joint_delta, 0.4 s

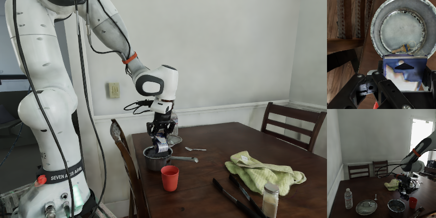R joints -31 -7 20 -153 25 141 77, 398 -42 172, -1 23 -97, 95 -29 -8, 55. Camera -137 -623 498, 68 70 -22, 71 -71 -3

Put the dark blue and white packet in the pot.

R510530593523292536763460
